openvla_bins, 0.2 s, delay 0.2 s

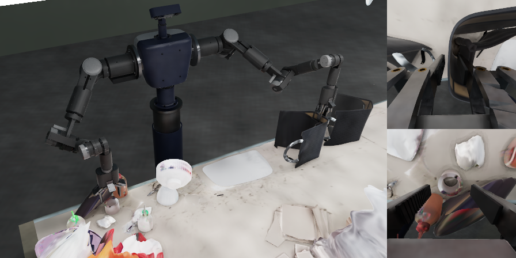R -366 303 1676, -7 73 68, -88 27 -38, 74. L 670 -43 2003, -9 87 48, -86 17 -48, 26. Camera 1282, 0 -83 -56

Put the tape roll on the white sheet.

128 132 132 128 128 129 252 129 122 125 127 128 128 94
